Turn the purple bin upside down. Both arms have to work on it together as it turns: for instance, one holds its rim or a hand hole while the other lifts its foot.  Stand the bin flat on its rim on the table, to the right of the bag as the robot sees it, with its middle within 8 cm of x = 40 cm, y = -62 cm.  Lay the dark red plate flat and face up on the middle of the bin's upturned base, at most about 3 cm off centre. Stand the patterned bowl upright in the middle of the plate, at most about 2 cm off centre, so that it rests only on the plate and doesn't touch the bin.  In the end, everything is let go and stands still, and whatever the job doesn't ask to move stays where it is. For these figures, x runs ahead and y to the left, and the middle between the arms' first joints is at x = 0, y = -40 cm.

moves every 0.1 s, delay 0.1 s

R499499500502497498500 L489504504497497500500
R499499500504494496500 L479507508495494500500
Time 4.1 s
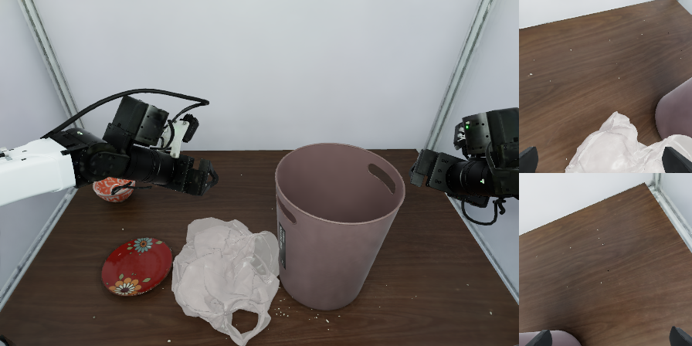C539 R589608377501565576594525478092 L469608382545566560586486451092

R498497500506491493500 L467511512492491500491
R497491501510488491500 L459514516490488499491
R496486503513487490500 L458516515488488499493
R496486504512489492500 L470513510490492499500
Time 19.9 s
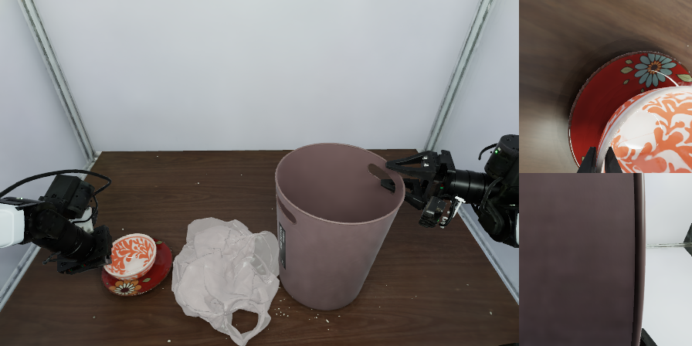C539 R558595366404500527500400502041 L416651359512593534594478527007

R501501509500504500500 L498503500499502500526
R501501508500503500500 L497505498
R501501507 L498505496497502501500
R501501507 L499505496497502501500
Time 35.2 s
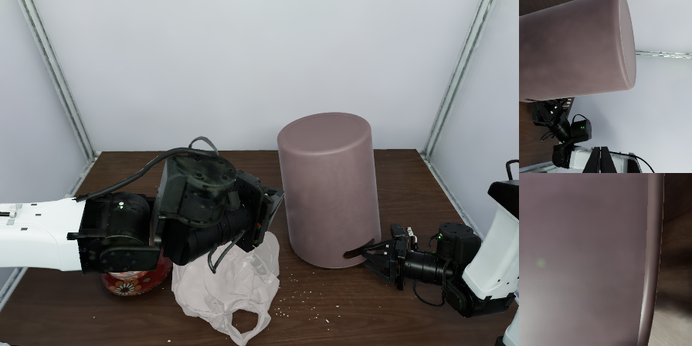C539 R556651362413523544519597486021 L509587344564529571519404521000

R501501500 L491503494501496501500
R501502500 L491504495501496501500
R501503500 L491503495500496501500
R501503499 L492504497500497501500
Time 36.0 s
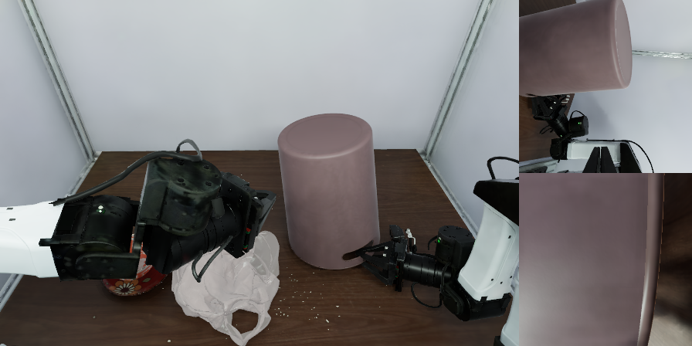C539 R555652363413521544519598489021 L506585340564528571518404521000

L498508501501497502500
L499505501501497501500
L500502501
L500502501
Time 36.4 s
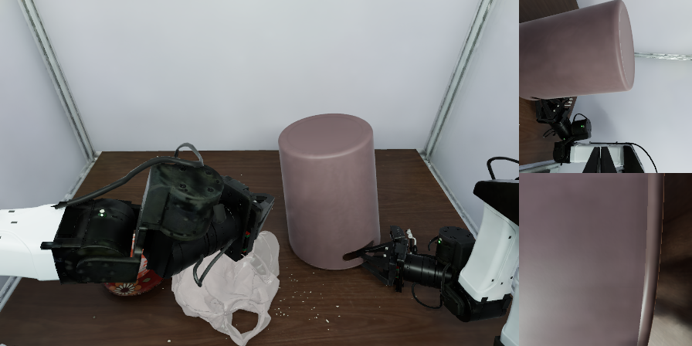C539 R556652362413521545518598489021 L505586340562528573519404521000

L501502501
L502502501
L502501500
L502501500
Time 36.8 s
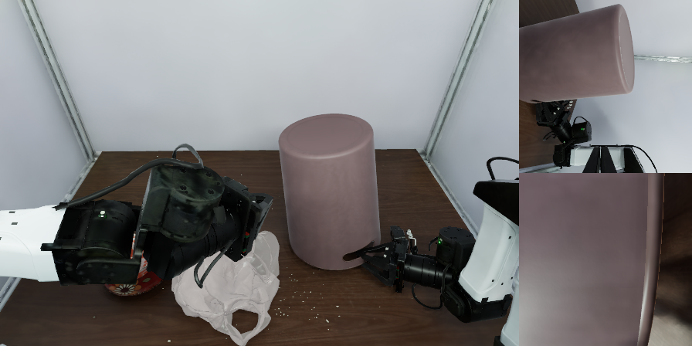C539 R556652362413521545518598489021 L505586341561528574519404521000

L502501500
L502502500
L502502500
L502502500
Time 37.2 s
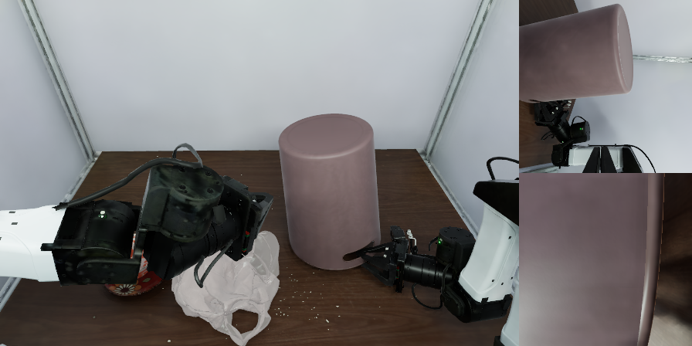C539 R556652362413521545518598489021 L505586341562528574519404521000

L501502500
hold
hold
hold
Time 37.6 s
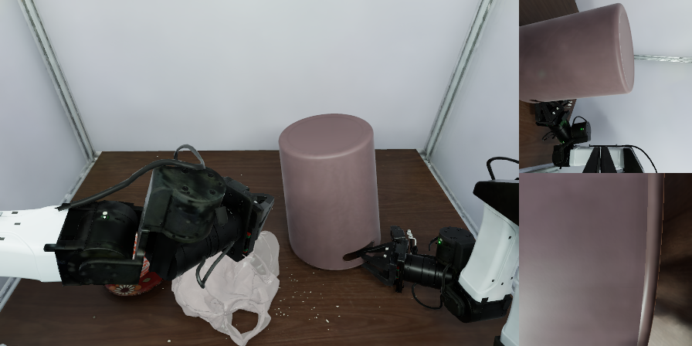C539 R556652362413521545518598489021 L505586341561528574519404521000

R500500500500500500514 L490502503499501501514
R500501500500500500507 L479504506498502501506
R500503500499500497506 L466506510497502502505
R500501502499499495500 L455501513497503501500
R499498504501499494500 L451496513498504500500
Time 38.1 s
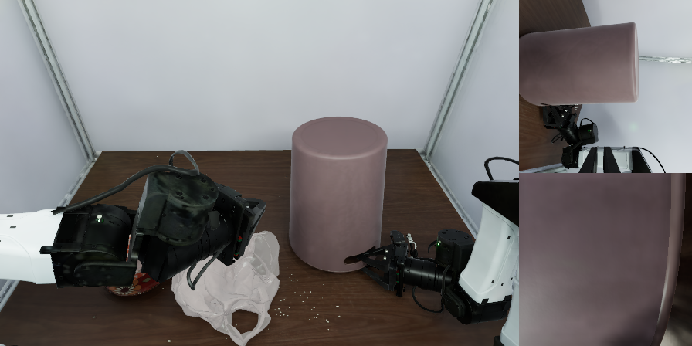C539 R556655361414526545520596482028 L500591342561532573522405523004

R499492505505498495500 L465497507499504501500
R498493506506498494500 L468503505499506503505
R497494507505498494500 L469507505498507505505
R497493508505497493500 L459513509497507506500
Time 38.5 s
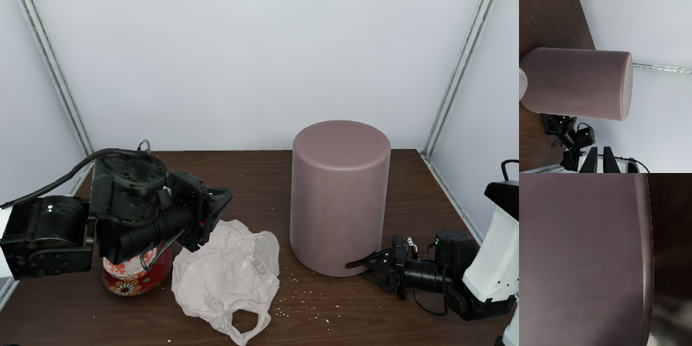C539 R557658360416533544525594476028 L488590346562532572519405525005

R496490510507497495500 L467505506499505504500
R495490510508496494500 L469504502499507504500
R495491510507496494500 L469507502499508504500
R495490510507496493500 L461513505498508506500
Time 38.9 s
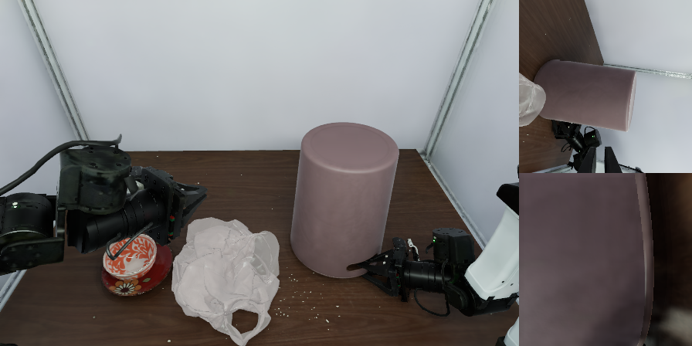C539 R558660359419540542530591472028 L477592350562534571521406527005

R494488510508496495500 L469509503499506505500
R495490510507497494500 L472507499499508504505
R495492510506497493500 L472510499498509504505
R496494510504497492500 L462516503497509505500
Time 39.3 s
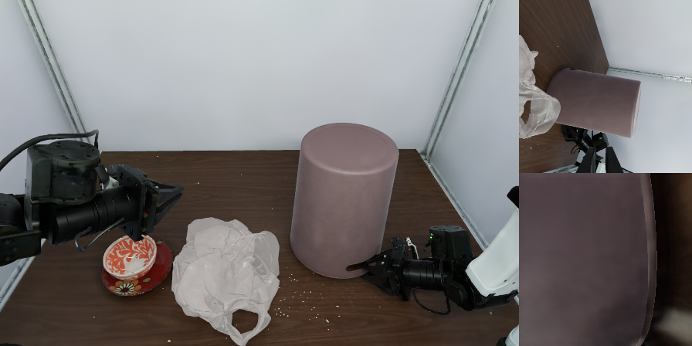C539 R558660359420544541535589472027 L466594354562537569523407529008

R496494509504497493500 L471511500499508505500
R497496508503497493500 L475510495499510504500
R497498507503498492500 L476513494499512504500
R498500507502498491500 L466518498498510504500
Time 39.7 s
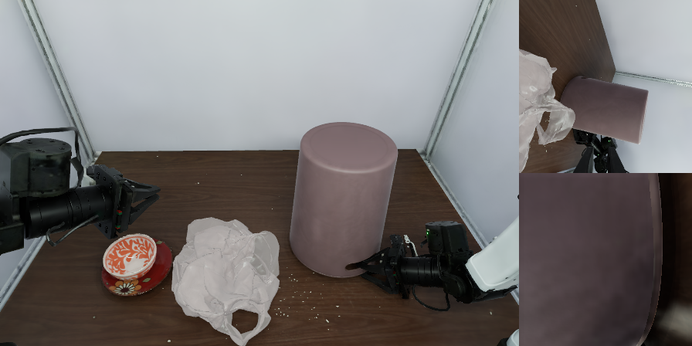C539 R558661360422549539540587471027 L454598357561541568526409531010

R498500507502498492500 L475512496499509503500
R501499505502499494500 L480512491499512503506
R504499503502499495500 L479514490499513503506
R507499501503499496500 L469519494499511503500
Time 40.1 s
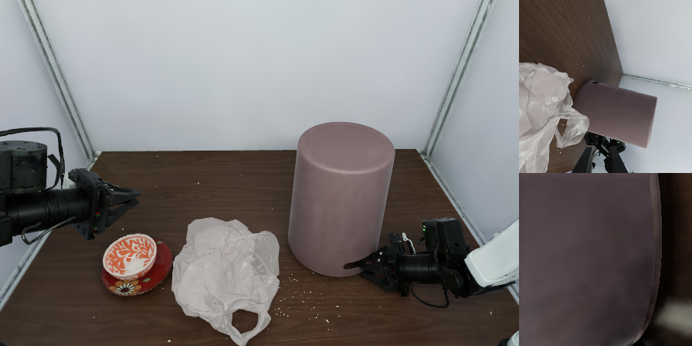C539 R557661360423552538544585472027 L444602359561544566529410534013

R507499501502499496500 L478514492500510502500
R507499499502499497500 L483516488500512501500
R509499498502499497500 L483517486501513501500
R510499497 L474523488500511501500
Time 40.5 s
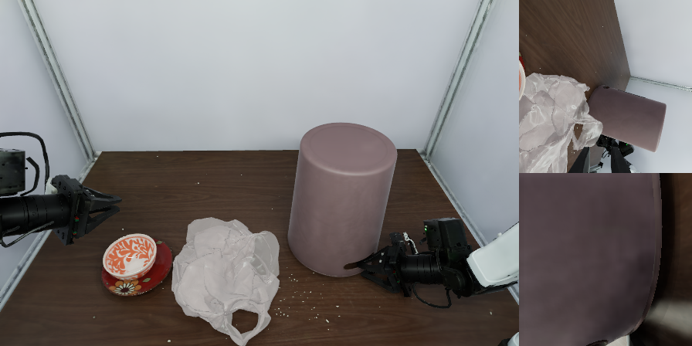C539 R559661360424553538545585473027 L432609360561548563531412536015

R508500497 L483517489500510501500
R507500495 L489520485501512501507
R507500493 L491524482501512500507
R509500492 L484531480501510500505
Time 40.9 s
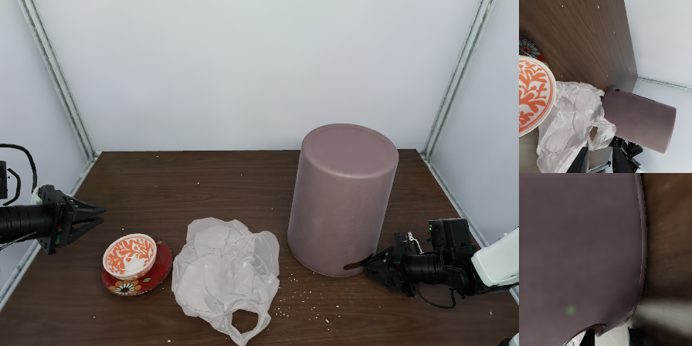C539 R561661360425553539546585473027 L424616359561550561534413536021

R506500493 L489522484501509499500
R505500492 L493522482502510499505
R505500491 L494523481503510499505
R507500490 L490531478502509498500
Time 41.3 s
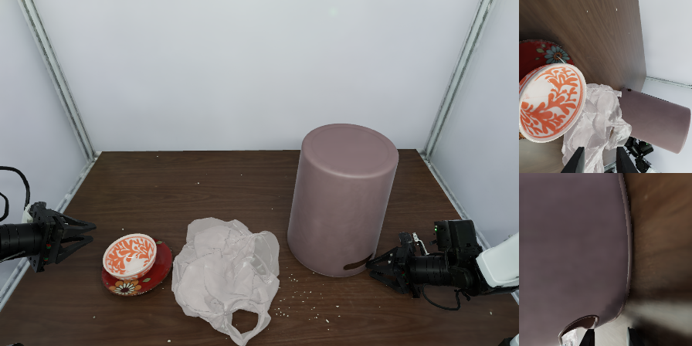C539 R564661359426554540547584474027 L418624356561552560536415537024

R505500491 L494523482502508498500
R505497490 L497522483503509498500
R506495489 L497523484504509498500
R509493488 L493531483504507497500
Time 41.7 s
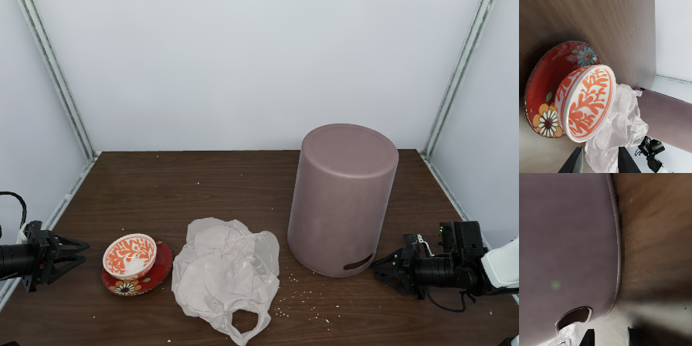C539 R566661358426554540547584473027 L413634352562554557538416539025

R505493490500497501500 L497522487504506497500
R507482488503496500505 L502521490506507497500
R509472486507494499505 L504522495508507498500
R507472488507494500500 L504517497507505497500
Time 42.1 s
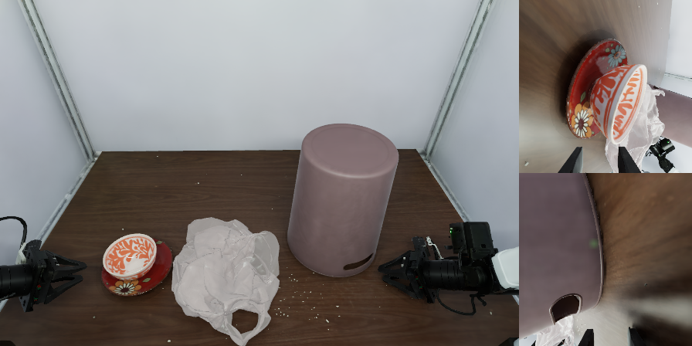C539 R570660356428556541548583470030 L410646348563556554539417540025

R505467489510493498510 L503515499507504497500
R500468489510492496510 L502506504509503498500
R498468492511492496506 L502503505509502498500
R499464498513493496509 L503499503507502497500
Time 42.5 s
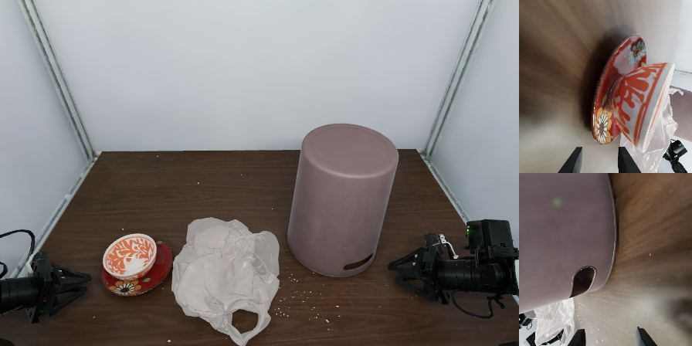C539 R573653352430556543552582477041 L410653347564556552540417539025

R500468500511494496509 L503493503507502497500
R500471499510495496506 L503490503506502496500
R500472501510495496500 L504490501505502495500
R501474502510496496500 L504490501505501495500
